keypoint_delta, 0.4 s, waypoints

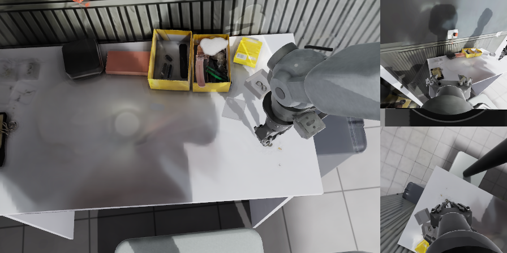R 180 879 308, 0 100 0, -82 0 -57, 20. L -459 715 143, 25 58 77, 96 -2 -29, 89. Camera 915, 0 93 37, 100 0 0

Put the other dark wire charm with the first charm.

R503479622493500499509500501 L500500500504500499496500501
